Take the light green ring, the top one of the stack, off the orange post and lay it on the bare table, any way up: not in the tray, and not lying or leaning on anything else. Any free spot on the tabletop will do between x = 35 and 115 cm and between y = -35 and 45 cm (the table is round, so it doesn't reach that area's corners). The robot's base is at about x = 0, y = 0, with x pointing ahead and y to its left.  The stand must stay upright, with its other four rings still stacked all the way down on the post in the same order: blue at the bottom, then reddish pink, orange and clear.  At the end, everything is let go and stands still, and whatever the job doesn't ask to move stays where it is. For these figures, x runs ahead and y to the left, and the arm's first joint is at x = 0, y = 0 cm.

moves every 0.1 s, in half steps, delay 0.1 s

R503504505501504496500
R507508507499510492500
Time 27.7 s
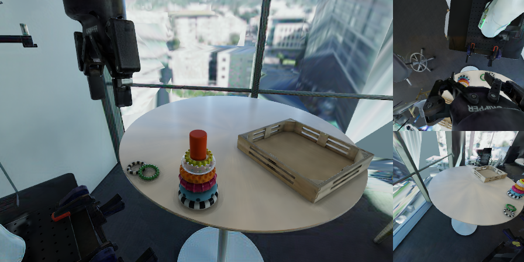C529 R467531325501598481429514569088e360454284

R517516521501524484500
R523524530500536476500
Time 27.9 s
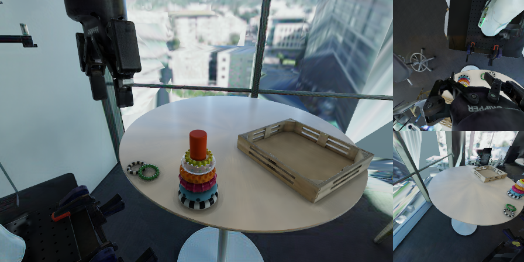C529 R468532326502598481431515571088e360454284

R532532540499546467500
R536536542498554461500
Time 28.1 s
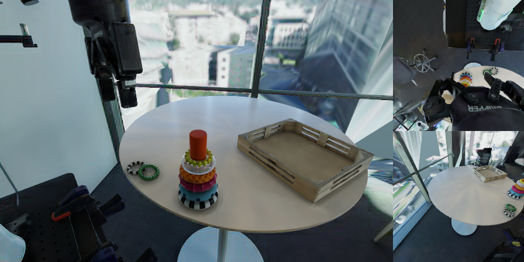C529 R470533329507598482438519577088e360454285

R537538545497558459500
R539538545497560459500
